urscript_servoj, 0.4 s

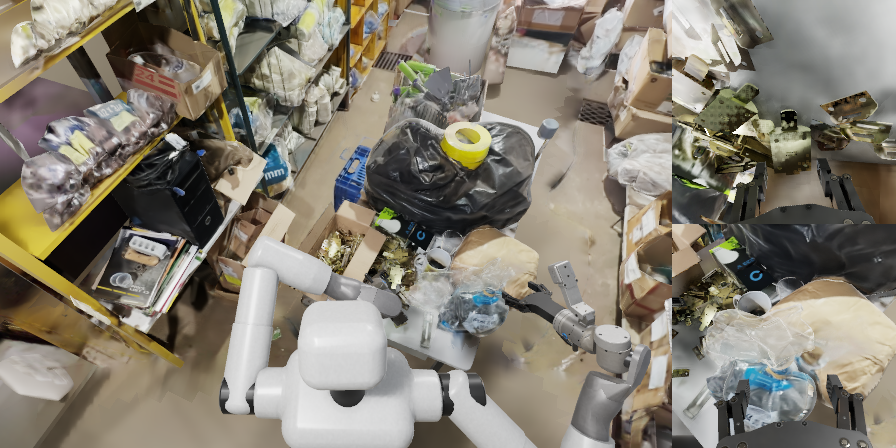R joints -67 44 104 -122 49 59 69, 258 -439 263, 75 30 -59, 37 -93 0, 72. L joints -107 -5 112 -104 3 61 -65, 398 -87 51, 63 1 -78, -47 80 -37, 49. Camera -159 11 1185, 56 2 -83, 1 -100 -1
servoj([-1.1641, 0.7709, 1.8175, -2.1318, 0.8516, 1.0238, 1.2074]) # right
rq_move(0) # right
servoj([-1.8669, -0.0893, 1.9584, -1.8080, 0.0567, 1.0658, -1.1285]) # left
rq_move(82) # left

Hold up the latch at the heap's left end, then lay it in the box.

servoj([-1.8269, -0.0825, 1.9837, -1.7708, 0.0686, 1.0395, -1.0972]) # left
rq_move(85) # left
